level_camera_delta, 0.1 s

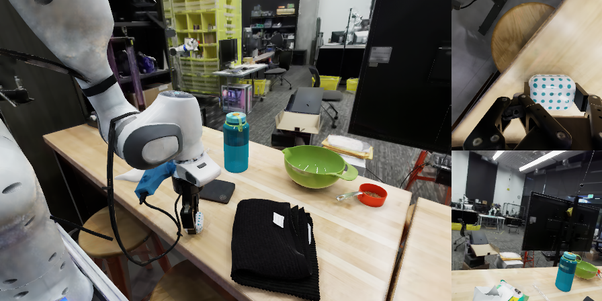R -95 460 476, 1 100 1, 1 -1 100, 61. Camera 478, -1 46 89, 100 2 0

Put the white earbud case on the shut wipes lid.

R497474499499500501460
